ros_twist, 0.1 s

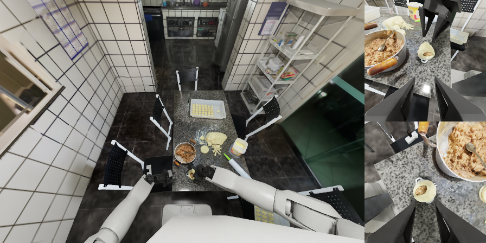R 376 -43 93, 21 35 -91, 90 -44 4, 39. L 349 112 91, 22 -82 -53, -96 -27 1, 44. Base. Camera 159 61 1050, 59 0 -80, 0 -100 1

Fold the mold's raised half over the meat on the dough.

right_twist: {linear: {x: -0.001, y: -0.031, z: -0.006}, angular: {x: 0.03, y: 0.08, z: 0.70}}
right_gripper: {position: 0.042}
left_twist: {linear: {x: 0.017, y: 0.005, z: -0.044}, angular: {x: 0.07, y: 0.02, z: 0.05}}
left_gripper: {position: 0.043}
cmd_vel: {linear: {x: 0.000, y: 0.000}, angular: {z: 0.00}}
